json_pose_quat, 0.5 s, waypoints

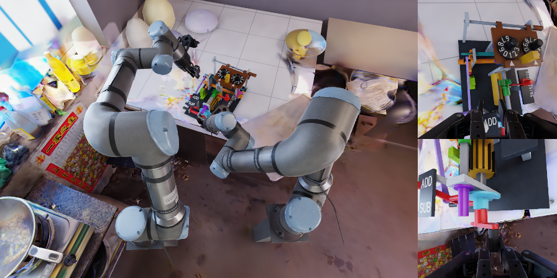R 475 39 82, 45 31 -84, -45 -73 -51, 16. L 676 68 234, 10 -40 -91, -61 -75 26, 27. Camera -122 18 1068, 47 0 -89, -4 -100 -2
{"right": {"position": [0.475, 0.039, 0.082], "rotation": [0.223, -0.914, 0.288, -0.176], "gripper": 0.016}, "left": {"position": [0.676, 0.068, 0.234], "rotation": [0.175, 0.928, -0.309, 0.114], "gripper": 0.027}}

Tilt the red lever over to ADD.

{"right": {"position": [0.474, 0.037, 0.064], "rotation": [0.224, -0.914, 0.288, -0.177], "gripper": 0.000}, "left": {"position": [0.678, 0.064, 0.240], "rotation": [0.158, 0.949, -0.242, 0.124]}}
